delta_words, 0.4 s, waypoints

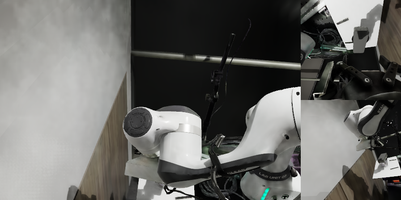R 42 742 722, 20 83 52, -95 5 30, 88. Camera 976, 0 59 81, 100 0 0

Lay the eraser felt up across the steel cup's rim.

done
